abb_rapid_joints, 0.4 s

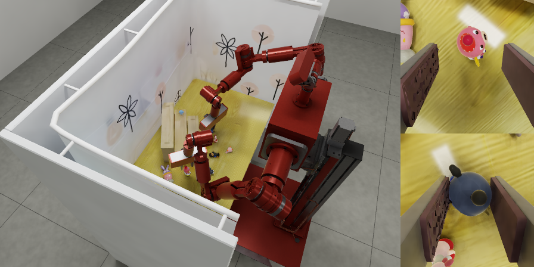R joints -18 107 4 -56 60 95 92, 385 -76 37, 14 -17 -98, -35 -93 11, 27. L joints -117 -101 127 -121 -14 136 -4, 382 225 109, 15 -15 -98, -71 -70 0, 45. Camera 35 825 1302, 25 -54 -80, -91 -42 0
T_ROB_R: MoveAbsJ [-17.7,106.5,4.3,-56.4,59.9,95.2,92.0], vmax, fine, tool0;
T_ROB_R: g_MoveTo 27.4;
T_ROB_L: MoveAbsJ [-117.3,-100.9,126.8,-121.3,-14.0,136.2,-4.1], vmax, fine, tool0;
T_ROB_L: g_MoveTo 45.4;

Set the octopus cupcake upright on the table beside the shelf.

T_ROB_R: MoveAbsJ [-18.0,106.3,3.7,-57.3,59.4,94.8,92.9], vmax, fine, tool0;
T_ROB_R: g_MoveTo 43.0;
T_ROB_L: g_MoveTo 46.0;
